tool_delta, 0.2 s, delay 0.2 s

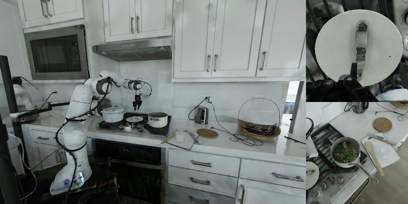R -185 285 1203, -14 99 6, -48 -1 -87, 56. Camera 473, 0 17 99, 100 0 0

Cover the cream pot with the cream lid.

R492484502502497499499
